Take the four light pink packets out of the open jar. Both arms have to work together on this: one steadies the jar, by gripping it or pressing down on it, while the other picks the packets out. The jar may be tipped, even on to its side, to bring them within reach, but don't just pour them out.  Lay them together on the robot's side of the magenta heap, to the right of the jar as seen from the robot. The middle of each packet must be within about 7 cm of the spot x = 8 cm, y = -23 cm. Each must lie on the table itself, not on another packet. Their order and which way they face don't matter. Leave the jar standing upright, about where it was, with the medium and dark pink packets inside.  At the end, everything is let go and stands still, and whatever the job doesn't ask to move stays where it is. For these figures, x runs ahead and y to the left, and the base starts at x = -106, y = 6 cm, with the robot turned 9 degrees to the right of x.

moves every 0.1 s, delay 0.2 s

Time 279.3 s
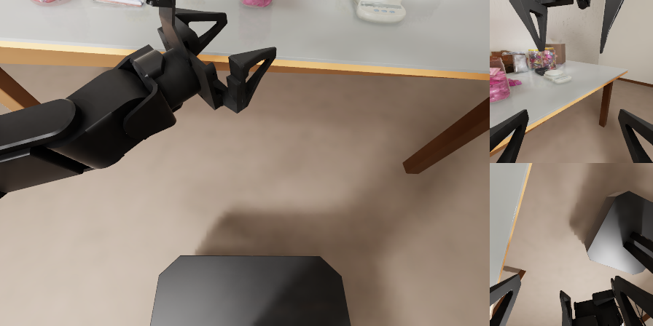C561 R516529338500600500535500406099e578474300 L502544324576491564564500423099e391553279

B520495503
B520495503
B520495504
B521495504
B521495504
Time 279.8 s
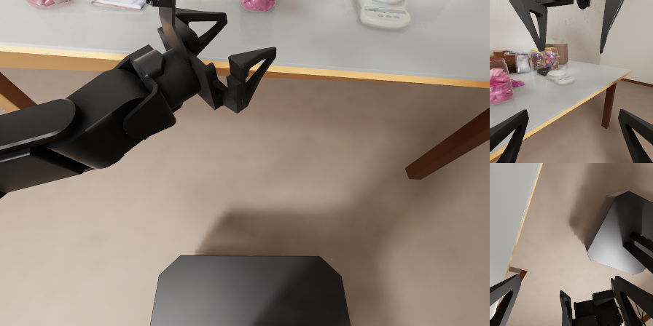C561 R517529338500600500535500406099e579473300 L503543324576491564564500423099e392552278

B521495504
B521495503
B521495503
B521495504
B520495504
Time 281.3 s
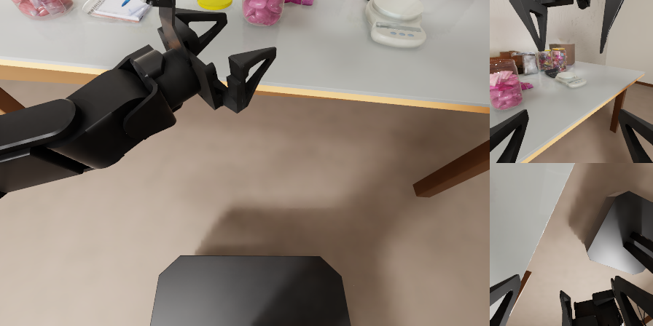C561 R517529339500600500535500406099e579474301 L503543325576491564564500424099e392552279

B520495503
B520495503
B520495504
B521495504
B521495504
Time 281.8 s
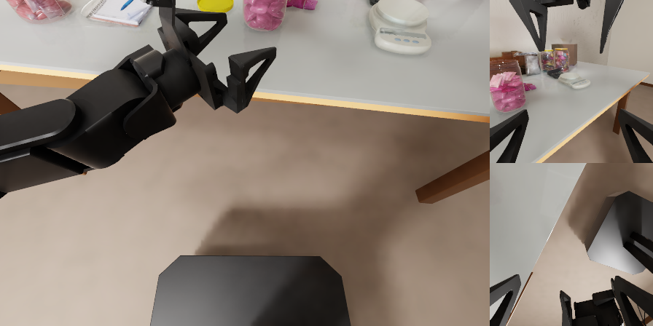C560 R515524340500600500535500406099e577469301 L501538325576491564564500423099e390547280

B521495504
B521495504
B521495503
B521496503
B520496504
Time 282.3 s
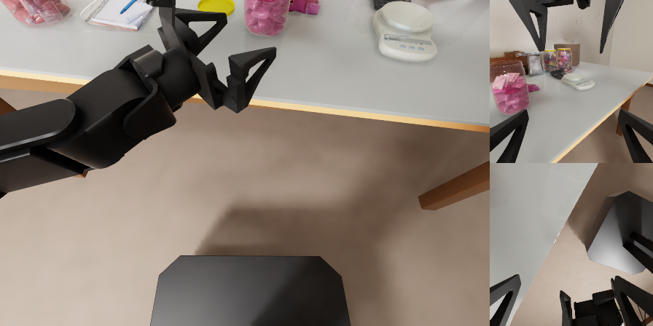C561 R514530338500600500534500406099e575474299 L499544324577491563563500423099e388553280

B520496504
B520495504
B520495504
B521495503
B521495503
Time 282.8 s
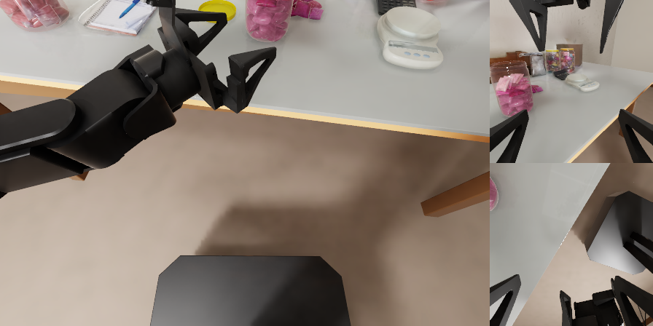C560 R516530338500600500534500406099e578475299 L502545324577491564564500423099e391554279

B521495504
B521495504
B521495504
B520495504
B520495503
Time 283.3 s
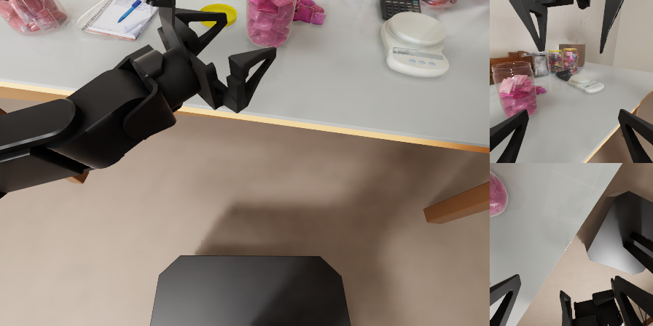C561 R515528337500600500534500406099e577472299 L501542323577491563564500423099e390551279

B520495503
B520495504
B521495504
B521495504
B521495504
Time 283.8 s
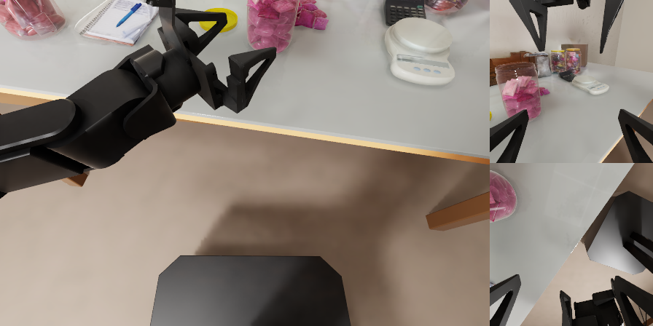C561 R516529338500600500534500406099e577473299 L501543324577491563563500423099e390552280

B521495503
B521495503
B520495503
B520495504
B520495504
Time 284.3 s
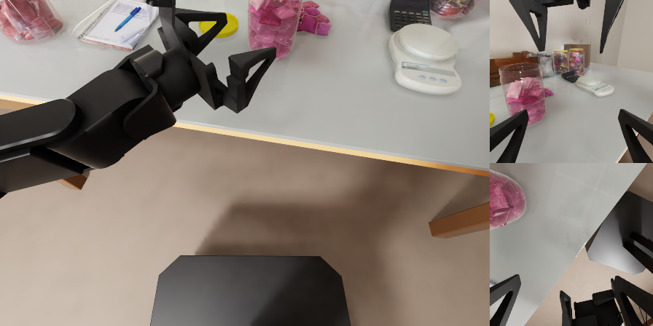C561 R517529339500600500534500406099e579474301 L503543325576491564564500423099e392552280

B520495504
B521495504
B521495503
B521495503
B521495504
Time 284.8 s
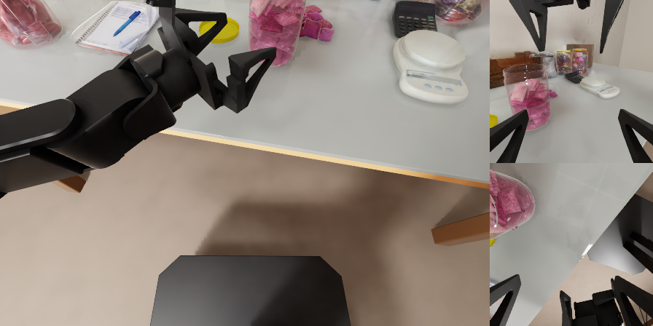C561 R515531339500600500535500406099e577476300 L500545324576491564564500423099e390554279

B521496504
B520496504
B520496504
B520495503
B520495503
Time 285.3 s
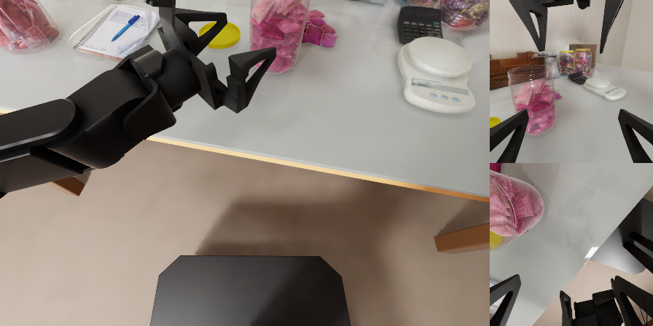C562 R516529337500600500534500406099e578474298 L502543323577491563564500423099e391552278

B521495504
B521495504
B521495504
B521495504
B520495503
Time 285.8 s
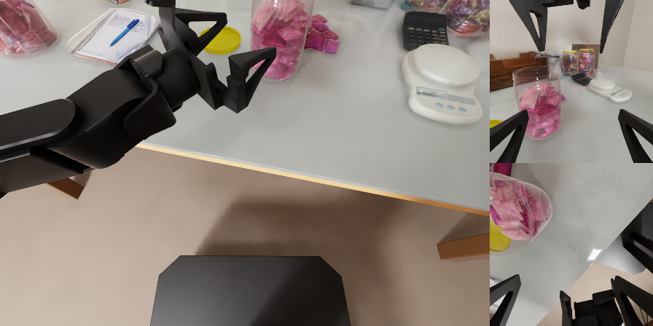C561 R515529337500600500535500406099e577473299 L501543323576491564564500423099e390552277

B520495503
B520495503
B520495504
B521495504
B521495504
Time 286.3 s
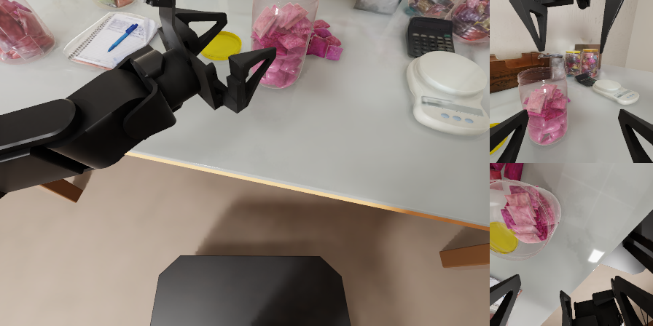C561 R520528340500600500534500406099e581473301 L505543326577491563564500423099e394552281

B521495504
B521495504
B521495503
B520495503
B520495504
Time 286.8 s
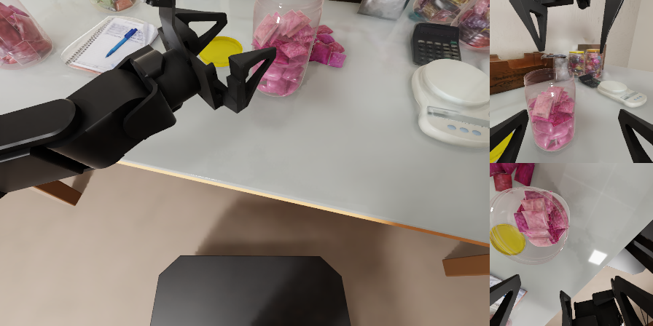C561 R511531338500600500535500406099e574476300 L497545324576491564564500423099e386554279

B520495504
B520495504
B521495504
B521495503
B521495503
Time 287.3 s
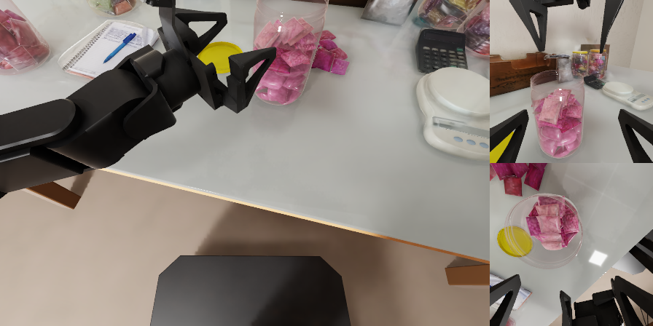C561 R521531339500600500535500406099e583476301 L507546325576491564564500423099e396555279

B521495503
B520495504
B520495504
B520495504
B515496503
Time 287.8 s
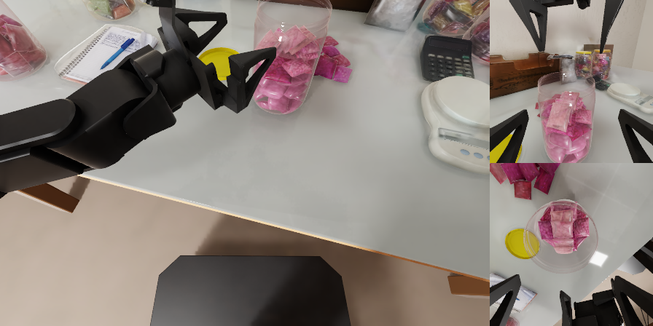C560 R515528337500600500534500406099e577472298 L500542323577491564564500423099e389551278

B511497501
B506498500
hold
hold
hold
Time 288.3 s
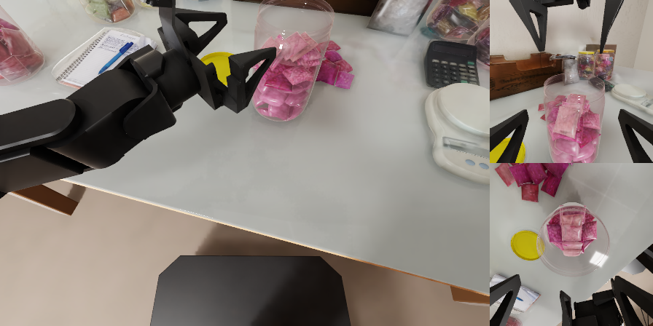C561 R517529338500600500534500406099e579474300 L502544324577491563564500423099e391553280

hold
R500505499498499506486 L506500504
R501510498495499512486 L512501508
R506516499493500515478e520513501 L517500510501500499500
R507518500493500515486e519512500 L518502512
R508510501497500507492 L511502509
R505509500497501507486 L509501508
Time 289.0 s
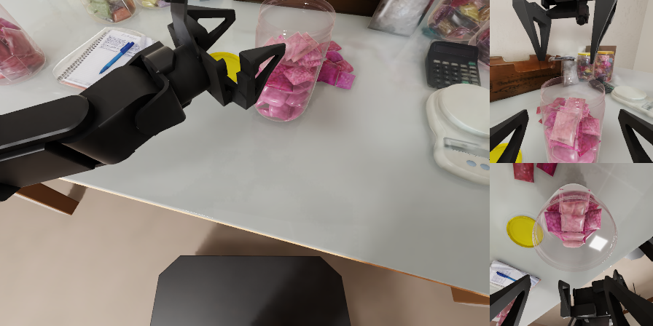C561 R516533338482598494536500407073e584478300 L506543326577490563563500422099e394554283

R503511499496500509486e511510501 L510501508
R504511499496499510493e512512501 L512501508
R505506501498500504500 L508501506
R504507500497501504486 L507501506
R502507499497500506485 L508501505
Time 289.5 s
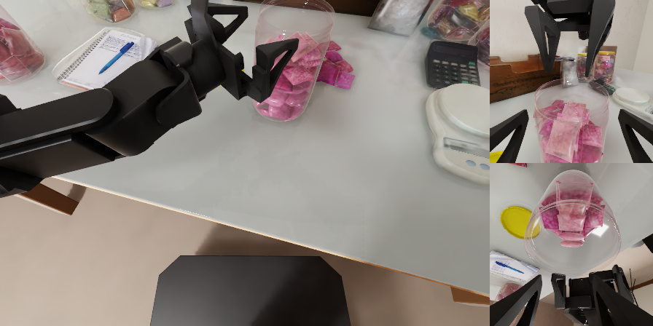C561 R517536337469594489537501407054e588481300 L510544329577490563563499422099e399555286

R503508500497500507492 L510500505
R504508500497501507500 L509501506
R503506500497500506500 L508501506
R503503500498500504500 L506501504
R502501502 L504500502
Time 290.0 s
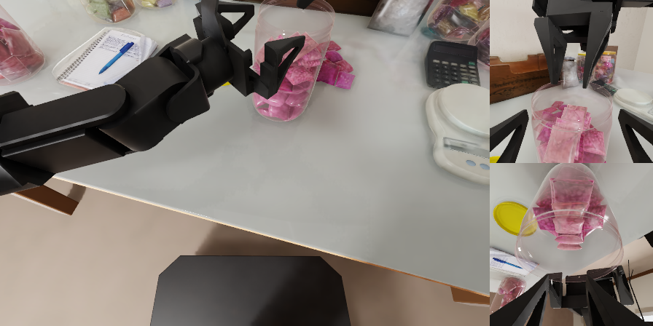C561 R517539337461591484537500407039e592486301 L512544331577490563563499423099e401555288

R502500503 L503500501
R502500503 L503500501
R503500503 L503500501
R503501503 L503500501
R502501502 L502500501
hold
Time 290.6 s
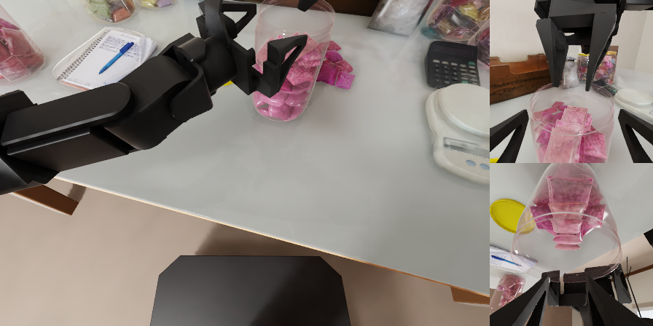C561 R518540336459590483537500407039e593488301 L513544332577490563563500423099e402556289

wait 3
L503500502
L504500505
L505500506
L502500504500499500495
L501500501500499500495
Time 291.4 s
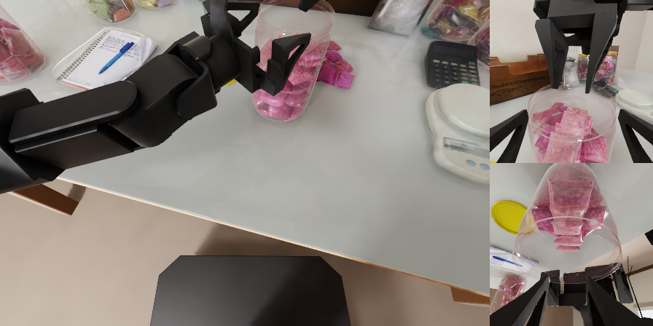C561 R518540337458589484537500407039e593488301 L514544333577490563564500423099e403556290

L500500499500500500494
L500500499500500500495
L499500500500500500495
L500500499500500500507
hold
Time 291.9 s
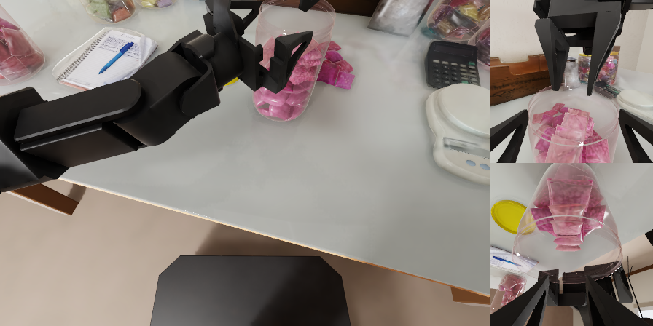C561 R518540337458589484537500407039e593489301 L515544334576490564564500423098e404556291

hold
hold
R494512499
R489522497
R489521493
R489517490499497500500
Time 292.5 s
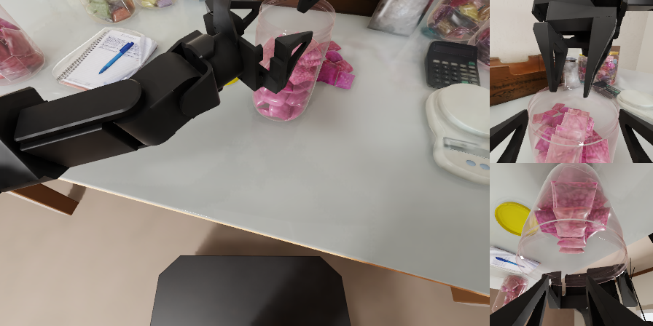C561 R518542338458590486535501406039e594490301 L515544334576490564564500423098e404556291

R488513491500497500500
R488513489499497500500
R490514490499497499500
R490507490500496500500
R490505491500496500500
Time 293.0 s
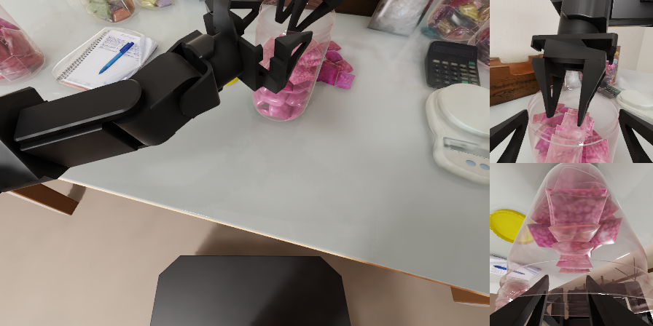C561 R516551338458589485533500406039e594496303 L515544334576490564564500423098e404556291

R490506491499497500500
R490508491
R490510490499497499500
R489512489499496499500
R489510488499496499500
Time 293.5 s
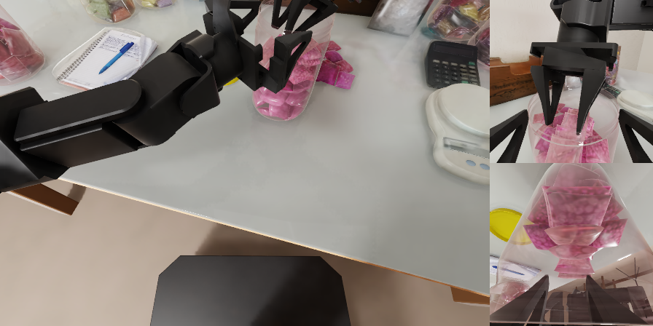C561 R515552338457589486533502406039e594498304 L515544334576490564565500424098e404556291

R489510488498496499500
R490510487498495499500
R490510487498495499500
R490510487498496499500
R490510487497496499500
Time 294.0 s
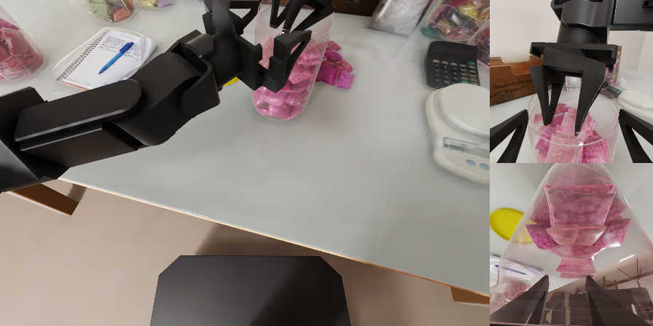C561 R514552339457589488533503406039e594499304 L515544334576490565565500424098e404556291

R491510487497496499500
R491510487497496499500
R491510487498496499500
R491510488498496499500
R491509487497495499500
R492509487497495499500
R492510488498496499500
